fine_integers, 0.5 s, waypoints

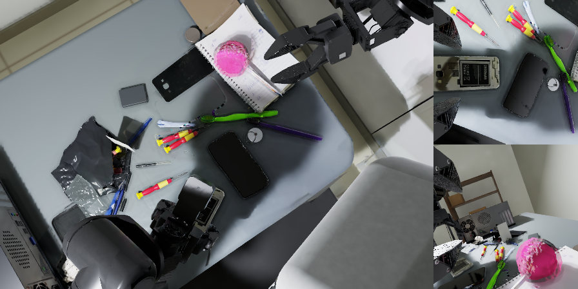R 405 -166 177, 15 98 -15, -36 -9 -93, 74. L 246 113 80, 16 -30 -94, -88 -47 0, 75. Camera 197 84 1040, 15 -10 -98, -53 -85 0
40453,-16625,17717,-16738,4287,1490,7377,24554,11291,8037,25190,-15030,4323,7512

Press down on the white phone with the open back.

done
